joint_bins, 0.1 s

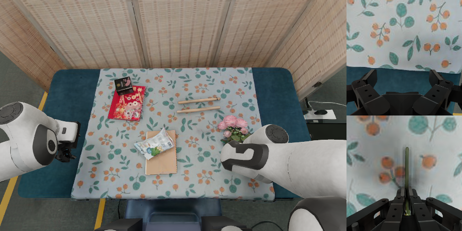R joints 1 8 -12 -161 12 169 113, 353 -333 28, 0 1 -100, 0 100 1, 4. L joints 18 -9 1 -153 1 144 63, 391 383 152, 0 0 -100, -100 0 0, 85. Camera 194 -26 878, 41 0 -91, -3 -100 -1

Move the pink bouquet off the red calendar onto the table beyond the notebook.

128 128 128 128 128 128 128 102 128 128 128 128 128 128 128 255
